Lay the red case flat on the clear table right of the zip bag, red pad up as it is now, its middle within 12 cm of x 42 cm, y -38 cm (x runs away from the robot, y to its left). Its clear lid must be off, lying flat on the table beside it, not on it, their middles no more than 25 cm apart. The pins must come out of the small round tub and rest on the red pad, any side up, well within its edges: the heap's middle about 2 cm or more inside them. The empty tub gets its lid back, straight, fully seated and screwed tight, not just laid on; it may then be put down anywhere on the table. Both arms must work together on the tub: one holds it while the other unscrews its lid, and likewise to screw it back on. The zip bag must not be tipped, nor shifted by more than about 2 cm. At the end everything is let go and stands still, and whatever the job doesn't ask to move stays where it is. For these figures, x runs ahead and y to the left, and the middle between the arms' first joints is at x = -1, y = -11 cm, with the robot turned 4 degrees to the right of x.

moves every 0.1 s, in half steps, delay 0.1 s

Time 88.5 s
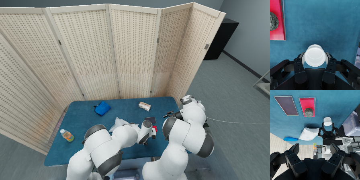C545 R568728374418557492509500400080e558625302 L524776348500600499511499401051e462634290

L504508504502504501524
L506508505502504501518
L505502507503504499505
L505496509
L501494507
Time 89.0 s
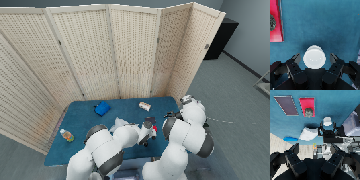C545 R568728374418557492509500400080e558625302 L524778348500600500509500400075e463635291

L500492504
L500494500
L499496497
L498496495
L498496495
L497450496
L497404496
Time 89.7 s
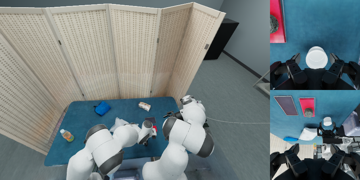C545 R568728374418557492509500400080e558625302 L525777349500600501508500400075e461634290

L496360496
L493330492
L492368489497494501500
L490418484497494501500
L490470484497494501500
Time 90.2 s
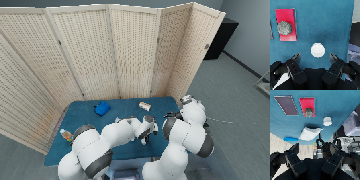C545 R568728374418557492509500400080e558625302 L526753351502600501507501400075e451627287

L487504485498494504500
L487516487497494505500
L488514488497494505500
L491510491
L497504496
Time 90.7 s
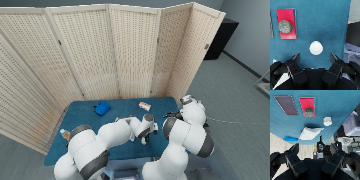C545 R568728374418557493509500400080e558625302 L525754349500600500509500400075e449626286

hold
hold
hold
hold
hold
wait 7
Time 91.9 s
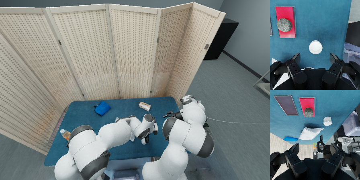C545 R568728374418557493509500400080e558625302 L524754349500600500510500400075e449626286

hold
hold
hold
hold
hold
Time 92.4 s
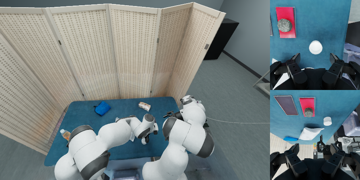C545 R568728374418557493509500400080e558625302 L525754349500600500510500400075e449626286

hold
hold
hold
hold
hold
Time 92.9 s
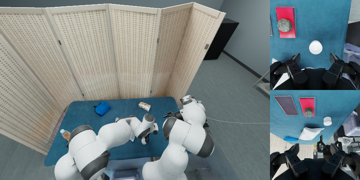C545 R568728374418557493509500400080e558625302 L525754349500600500510500400075e449626286

done
